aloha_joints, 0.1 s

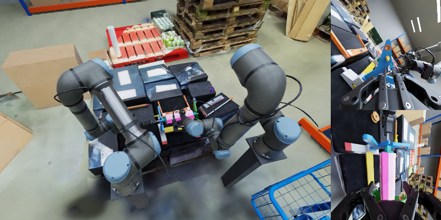R joints -2 -125 -135 -8 45 -3, 340 10 207, 72 3 -69, 69 0 72, 87. L joints -62 -147 -122 -88 29 118, 388 191 160, 0 -100 0, -51 0 86, 22. Camera -264 245 1146, 59 -12 -79, -22 -98 -1
[-1.076, -2.571, -2.122, -1.541, 0.504, 2.057, 0.25, -0.040, -2.179, -2.354, -0.138, 0.783, -0.060, 1.00]

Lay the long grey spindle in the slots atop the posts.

[-1.087, -2.572, -2.122, -1.540, 0.493, 2.056, 0.25, -0.040, -2.179, -2.354, -0.138, 0.783, -0.060, 1.00]
